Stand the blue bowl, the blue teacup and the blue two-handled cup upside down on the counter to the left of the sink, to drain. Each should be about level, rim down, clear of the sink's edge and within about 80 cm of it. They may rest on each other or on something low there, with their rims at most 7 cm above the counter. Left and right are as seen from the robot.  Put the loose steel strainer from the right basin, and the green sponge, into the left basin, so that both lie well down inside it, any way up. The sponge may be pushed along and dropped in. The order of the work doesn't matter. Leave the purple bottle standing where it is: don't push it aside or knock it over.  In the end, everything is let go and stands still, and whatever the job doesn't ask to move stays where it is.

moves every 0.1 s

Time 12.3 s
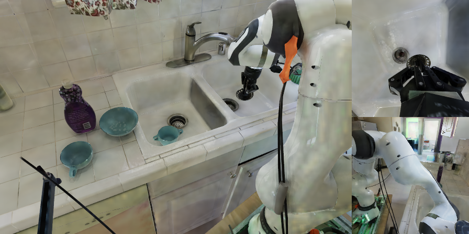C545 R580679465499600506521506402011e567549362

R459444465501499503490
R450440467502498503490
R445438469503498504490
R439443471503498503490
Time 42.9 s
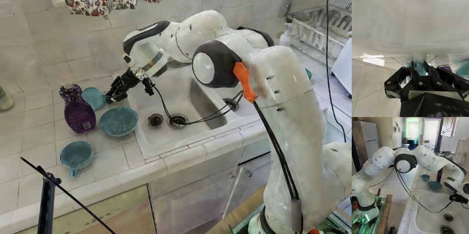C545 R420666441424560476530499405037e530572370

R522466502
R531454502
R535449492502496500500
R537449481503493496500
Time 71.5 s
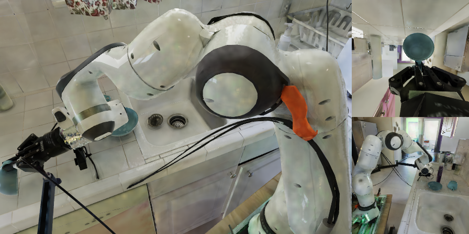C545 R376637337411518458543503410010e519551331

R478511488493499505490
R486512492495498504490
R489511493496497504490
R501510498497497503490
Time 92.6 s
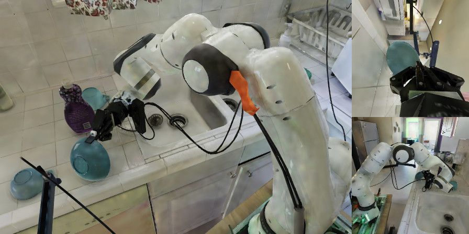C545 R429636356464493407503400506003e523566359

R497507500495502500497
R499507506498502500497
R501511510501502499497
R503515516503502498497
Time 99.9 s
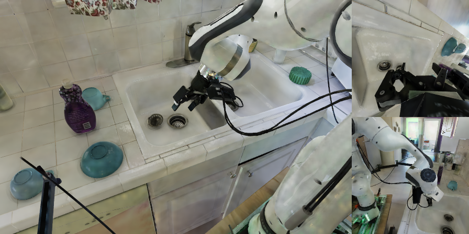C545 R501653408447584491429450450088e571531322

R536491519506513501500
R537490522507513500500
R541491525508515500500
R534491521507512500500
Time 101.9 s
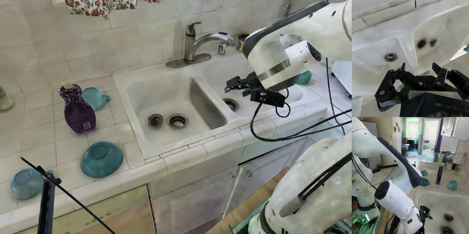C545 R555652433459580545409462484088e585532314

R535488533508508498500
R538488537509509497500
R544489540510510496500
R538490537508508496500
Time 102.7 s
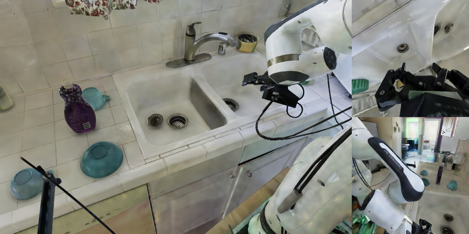C545 R576651443470574560406465496088e584532320

R541489539507507493500
R542488541507507493500
R546488543508508493500
R539489540507506494500
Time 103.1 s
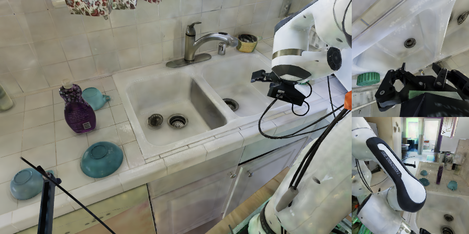C545 R586651448477573564405468502088e580532324

R540489540507506494500
R543489541507506493500
R548489543508506492500
R542489539507505493500
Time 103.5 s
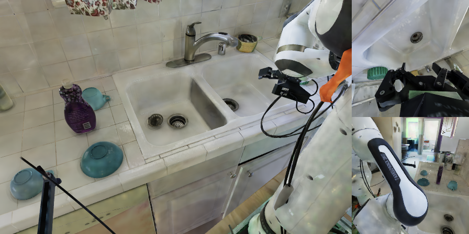C545 R598650454486571568404472509088e573534332

R543490540506505492500
R545490540506505492500
R548490543506506492500
R541491538505504492500
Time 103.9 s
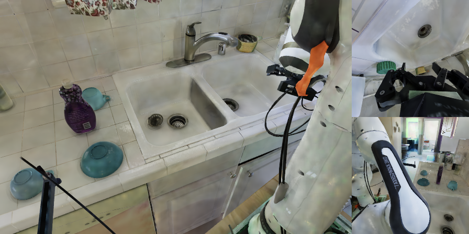C545 R609650460494570571404476516088e568536339

R543492538505504492500
R544492539504504491500
R548492541504505491500
R540493537504504492500
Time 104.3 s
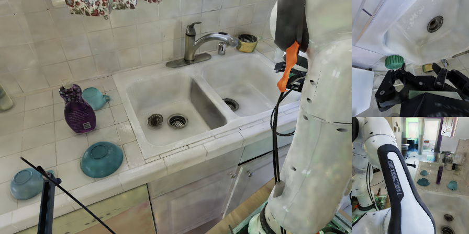C545 R621649465503569572404481521088e563540347

R541495537502504492500
R541498536501505492500
R542498537500505492500
R538500535500504493500
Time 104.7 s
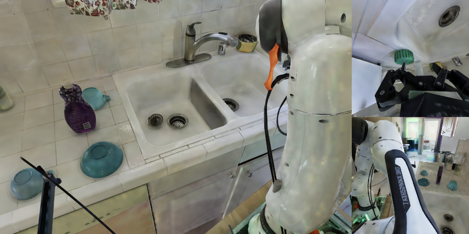C545 R633649469512569571405488527088e560544355

R532504529499504493500
R526506523498503494500
R521507519497503495500
R517506517497502495500
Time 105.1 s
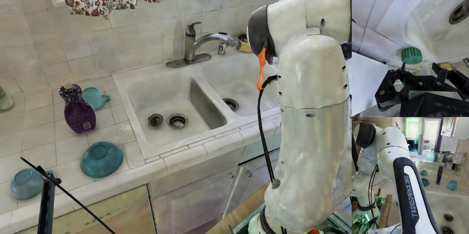C545 R640651471518570569405492532088e558548360

R515504516497502495500
R513502515498502495500
R512501515498501496500
R512501515498501496500
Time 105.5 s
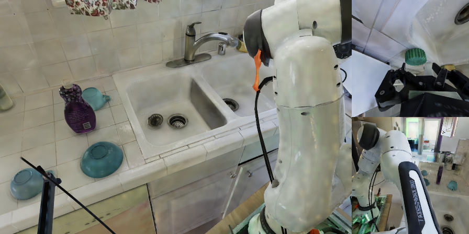C545 R643652470521572566406496535088e557551363

R512502515498501496500
R510501515499501496500
R506500516
R504500516
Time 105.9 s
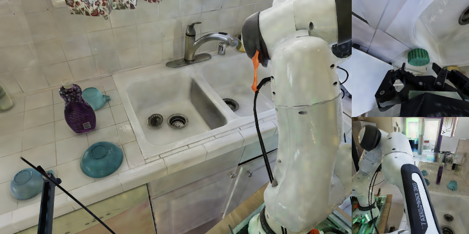C545 R646653470524573564407499537088e557552364

R502499517
R502498517
R502498517
R502498514
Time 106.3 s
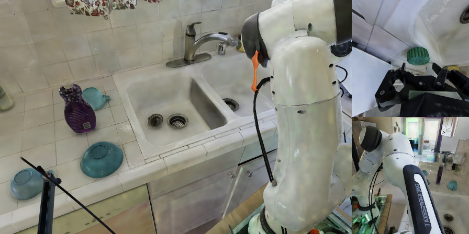C545 R646653472525572565407499536088e557553365

R502500509
R501501504
hold
hold
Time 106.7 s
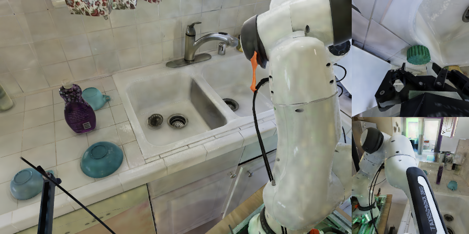C545 R647653474525572565407500536088e557554367

hold
hold
hold
hold
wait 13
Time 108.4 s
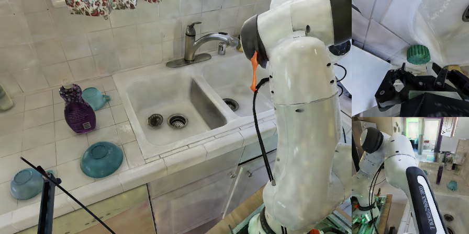C545 R647653474525572565407500536088e557554367

hold
hold
hold
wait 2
R504502515
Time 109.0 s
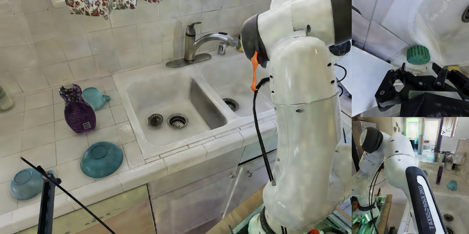C545 R646653474525572565407500536088e557554366

R508504529
R509504531
R515508541
R520513547
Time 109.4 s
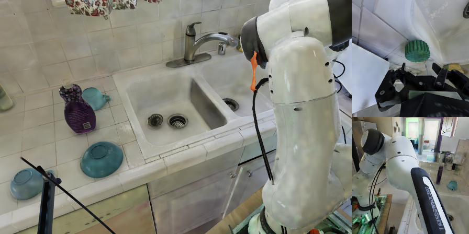C545 R647651479525572565407500535088e558556368

R519515541
R519520541
R518524540
R515531534
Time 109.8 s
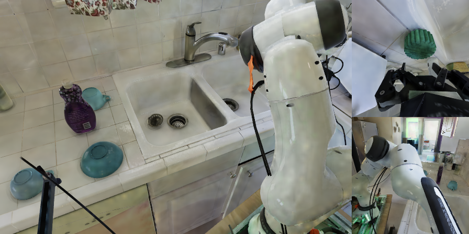C545 R650652487525571565407500536088e559562374

R512537526
R509542518
R507543513
R504534506500500502480
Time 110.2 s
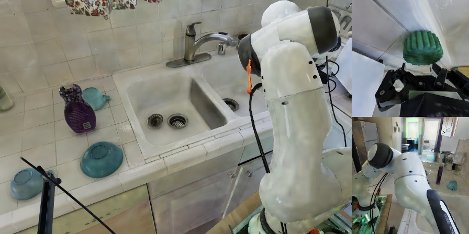C545 R652661491525573564407501536086e561568379

R502524499501499501480
R503516489500499501484
R503515477498499501491
R505519462495500502500
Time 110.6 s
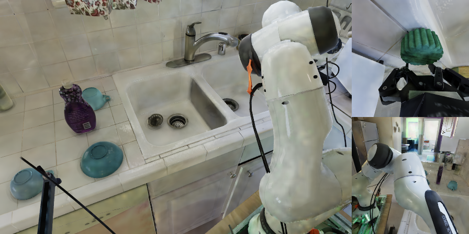C545 R652660490525572565407500536068e561568379

R507520452493500503500
R508520444492500503500
R507521440491500503500
R505521438490500504500
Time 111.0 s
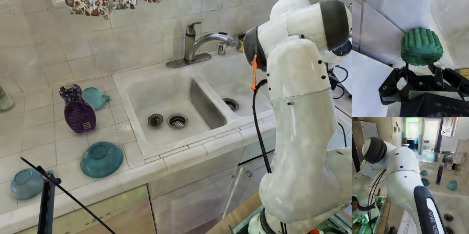C545 R656661478526575561408500539068e562562375

R503520438490499504500
R501519440491501505500
R500518442491502505500
R498518446492506505500
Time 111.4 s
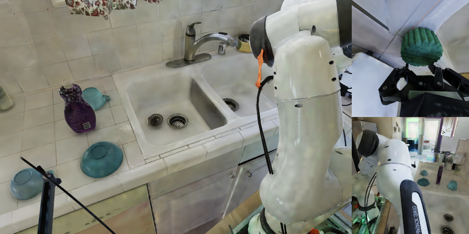C545 R658661466526579556408501540068e563556370

R496517449493510505500
R494516454495516504500
R492515458495520503500
R490515462496524502500
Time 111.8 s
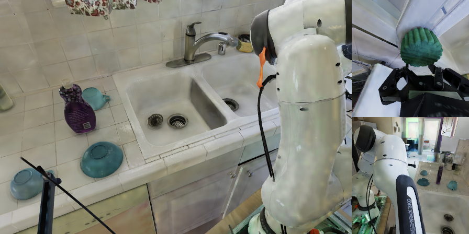C545 R658662454531581550415499553068e561552365

R489514465497527502500
R488514466497528502500
R489514467497529502500
R487513467497528502500
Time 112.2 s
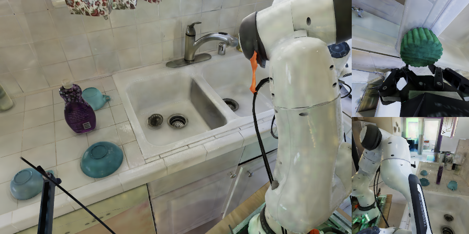C545 R653662447540583540432498573068e553552363

R485513468497527502500
R478512467495524502500
R471511466494521504500
R464511467493517506500
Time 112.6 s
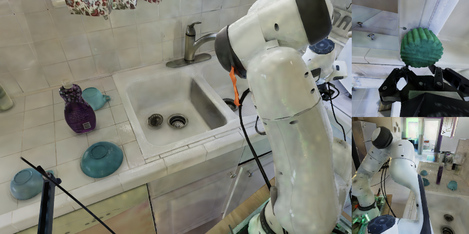C545 R647663441544585530447497585068e542554361

R460510467493514507500
R464509472494510507500
R462508473494508507500
R460506473494507508500
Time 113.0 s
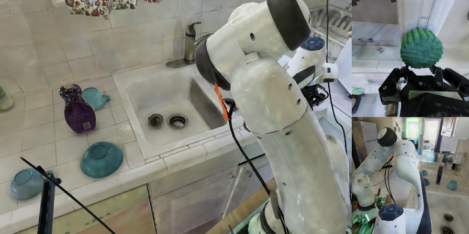C545 R636664434541588523455498589068e530556355

R461505475494506508500
R458504476495505507500
R457502478496504507500
R458500480496504506500
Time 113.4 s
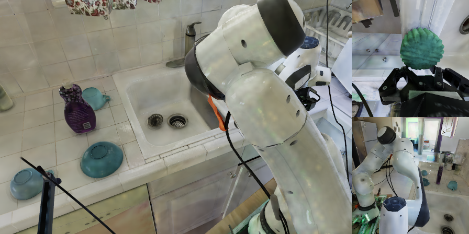C545 R623666426533593516458499591068e524554346

R456499480496504506500
R458494483498503505500
R459493485498503505500
R459492485498503505500
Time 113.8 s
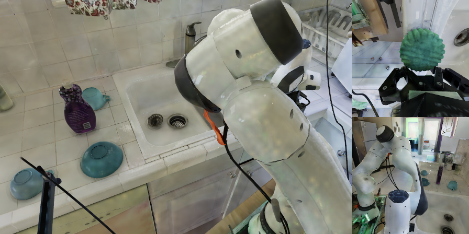C545 R611668420528595512459500591068e519554337

R458491486498503505500
R460490488499503505500
R459489488499503504500
R459487489500503504500
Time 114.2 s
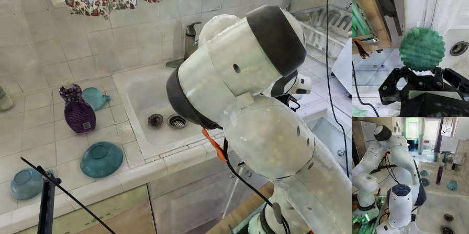C545 R598669413521597508459501591068e516553327

R460486491500503504500
R459486491500502504500
R458486491500502504500
R459486492500502504500
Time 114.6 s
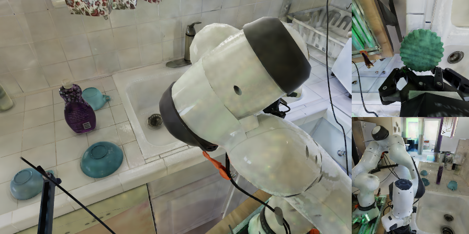C545 R586669408515599505459502591068e513553317

R457486493501504504500
R455486493501505504500
R457486495501505504500
R454486498502507504500
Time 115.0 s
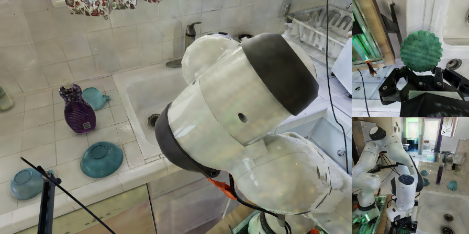C545 R572669402510599501461503592068e512555306

R451486500503510504500
R455486503503510503500
R451486507504513503500
R448486510505516502500
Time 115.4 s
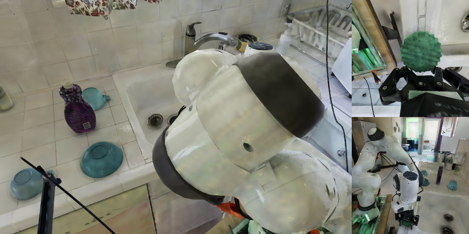C545 R561669398508600498469504595068e511557298

R453487513505516502500
R449487516505516501500
R445486519505517501500
R451486520505514501500
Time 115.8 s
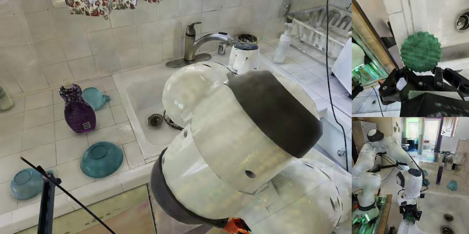C545 R550669397508600497483504598068e510559293

R448487520505512501500
R445487521505511501500
R454487521505509501500
R451487521505506501500e487521491
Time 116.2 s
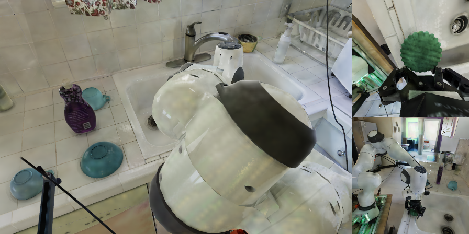C545 R540669398508600497491504600068e508562290

R448487521505505501500
R444485521505504501500
R442482521505503501500
R453466519505502501520
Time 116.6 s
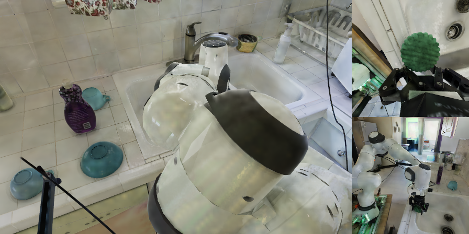C545 R530668400508600497493503600068e507564289

R464452516504502501520
R477435513504502501516
R486423510504502501507
R489416508504502501500e510496485
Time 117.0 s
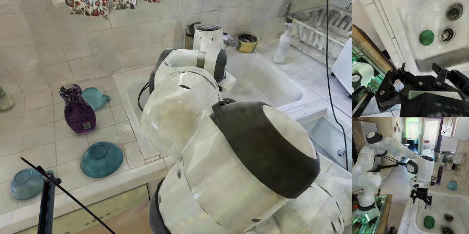C545 R525654401508600498493502600088e509564285

R489414506503502501500e510495487
R487435506503501501500
R485455507503501501500
R484473507503501500500
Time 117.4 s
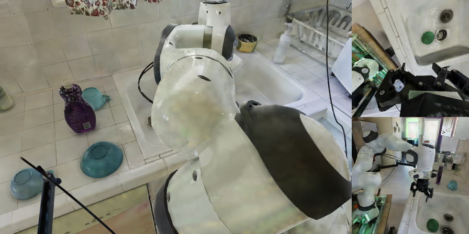C545 R526640401507600499494502600088e512562282

R484480506503501500500
R484481506503501500500
R484481506503501500500
R486482506
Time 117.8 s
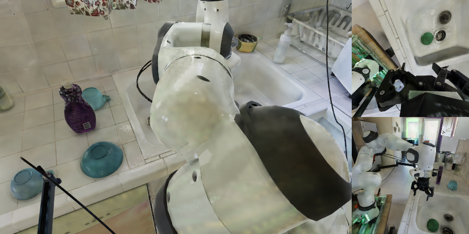C545 R524638402507600499494501600088e511562282

R491486504
R496492502
R500498501
R502501500
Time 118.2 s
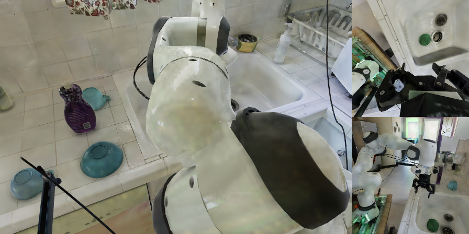C545 R522635403507600501495499600088e511563281

R502502500
R502502500
R502502500
R502502500
R502502500
R501502500
R501502500
